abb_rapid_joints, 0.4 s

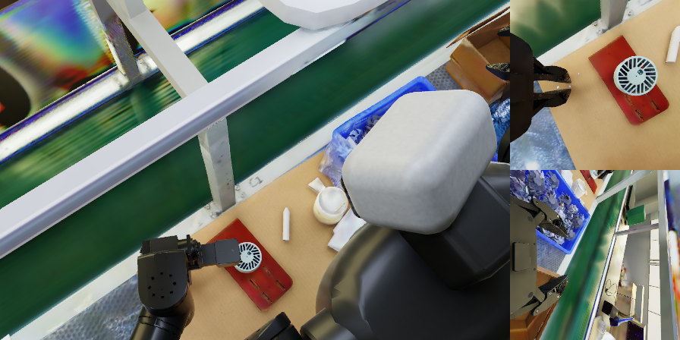R joints 18 -22 -67 -109 4 27 96, 269 -557 230, 73 38 -57, 47 -88 1, 92. L joints -10 60 -45 -123 -43 25 -79, 297 259 16, 0 1 -100, -88 47 0, 13. Camera 40 251 1127, 31 -23 -92, -59 -81 0
T_ROB_R: MoveAbsJ [18.0,-21.9,-67.2,-109.4,4.4,27.4,96.3], vmax, fine, tool0;
T_ROB_R: g_MoveTo 92.4;
T_ROB_L: MoveAbsJ [-9.7,60.3,-44.8,-123.2,-42.8,24.9,-79.0], vmax, fine, tool0;
T_ROB_L: g_MoveTo 13.2;

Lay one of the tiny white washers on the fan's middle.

T_ROB_L: MoveAbsJ [-9.4,60.3,-44.8,-123.5,-43.0,25.0,-79.0], vmax, fine, tool0;
T_ROB_L: g_MoveTo 1.3;
